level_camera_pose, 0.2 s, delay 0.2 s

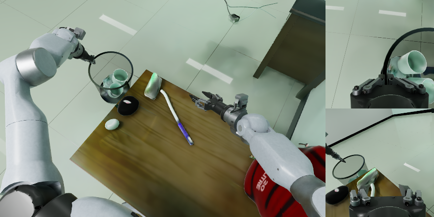R 150 826 498, -53 44 72, 85 32 42, 70. L -369 947 766, 12 93 36, 92 3 -40, 5. Camera 980, 0 89 46, 100 0 0
R537707375447544572585532542070 L408737442512593536592503460005

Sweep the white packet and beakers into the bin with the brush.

R537707375447544572585532542072 L408699440524592532581499442000
